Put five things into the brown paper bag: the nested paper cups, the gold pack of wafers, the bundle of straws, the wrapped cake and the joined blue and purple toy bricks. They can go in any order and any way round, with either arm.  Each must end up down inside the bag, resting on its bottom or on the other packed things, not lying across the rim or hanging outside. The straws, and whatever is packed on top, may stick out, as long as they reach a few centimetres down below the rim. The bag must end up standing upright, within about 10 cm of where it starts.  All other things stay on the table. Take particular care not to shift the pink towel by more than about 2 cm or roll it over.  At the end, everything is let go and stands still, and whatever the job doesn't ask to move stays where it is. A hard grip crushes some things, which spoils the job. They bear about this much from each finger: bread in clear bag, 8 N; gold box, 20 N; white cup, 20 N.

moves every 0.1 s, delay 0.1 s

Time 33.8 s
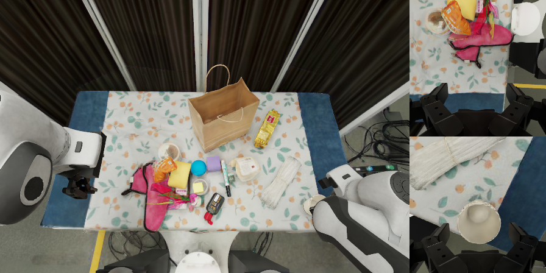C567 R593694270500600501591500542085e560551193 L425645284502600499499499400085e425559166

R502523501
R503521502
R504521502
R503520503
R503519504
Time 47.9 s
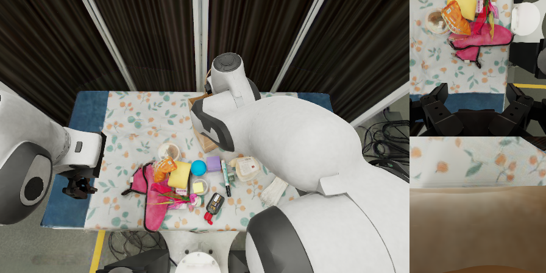C567 R517692349509599505589489544067e535567248 L425645284502600499499499400085e425559166

R503512507500501497507
R502511507500501497500
R502510508501501497500
R502509508501501497500
R502509508500501497500
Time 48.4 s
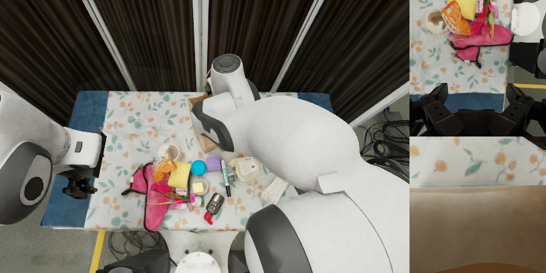C567 R517693349511599506589488544074e534567249 L425645284502600499499499400085e425559166

R501507507
R499504506
R499501505
R499500502
hold
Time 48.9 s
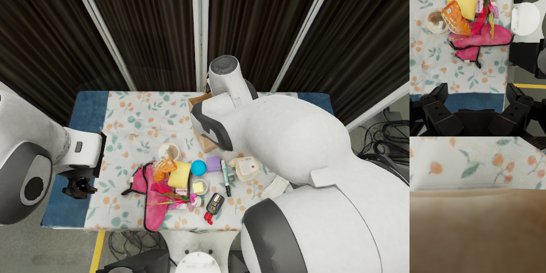C567 R518695351513599506589486544074e534569250 L425645284502600499499499400085e425559166

hold
hold
hold
hold
hold
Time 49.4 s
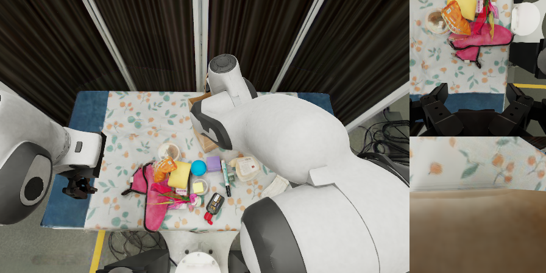C567 R517695351513599505589486544074e534569251 L425645284502600499499499400085e425559166

R498477498500500502500
R496453496499500503500
R494430495498500505500
R493412493498500506500
R494428491499500506500
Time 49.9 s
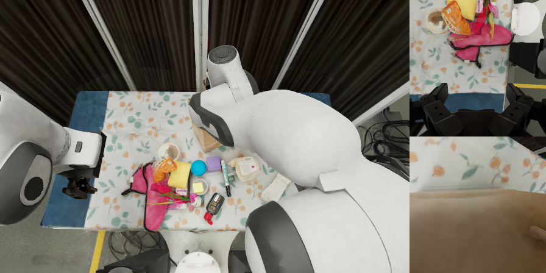C567 R517686352513599504589487543074e535567249 L425645284502600499499499400085e425559166

R493429488499499507500
R492431486498498507500
R493426485497498508500
R494419485498497508500
R504432476499498508511
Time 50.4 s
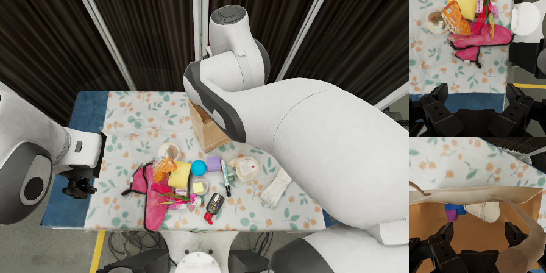C567 R516660351510600502591490541074e539560239 L425645284502600499499499400085e425559166

R512449466499499507511
R512472467499499506510
R516487460499499506500
R518496455499499506500
R522498449499500506500
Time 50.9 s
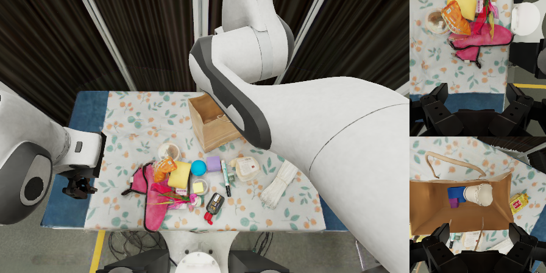C567 R521645345508600501591493540085e543556230 L425645284502600499499499400085e425559166

R525496447500500506500
R526496446501500506500
R527498446502500506500
R525505446502500506500
R523512447502500506500
